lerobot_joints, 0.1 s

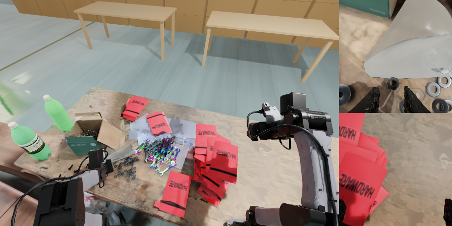R joints -13 76 99 -84 -7 -12, 274 -347 323, 50 2 -87, 1 -100 -1, 94. L joints 9 81 26 3 -6 -7, 311 378 29, 58 20 -79, 32 -95 0, 26. Camera -123 46 867, 70 -3 -71, -5 -100 0
{"right_j1.pos": -12.7, "right_j2.pos": 76.0, "right_j3.pos": 99.0, "right_j4.pos": -84.0, "right_j5.pos": -7.2, "right_j6.pos": -11.7, "right_grip.pos": 100, "left_j1.pos": 9.5, "left_j2.pos": 81.5, "left_j3.pos": 26.3, "left_j4.pos": 3.0, "left_j5.pos": -6.3, "left_j6.pos": -7.3, "left_grip.pos": 28}

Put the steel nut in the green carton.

{"right_j1.pos": -12.7, "right_j2.pos": 76.0, "right_j3.pos": 99.0, "right_j4.pos": -84.0, "right_j5.pos": -7.2, "right_j6.pos": -11.7, "right_grip.pos": 100, "left_j1.pos": 9.9, "left_j2.pos": 82.8, "left_j3.pos": 27.0, "left_j4.pos": 4.9, "left_j5.pos": -6.0, "left_j6.pos": -6.8, "left_grip.pos": 29}
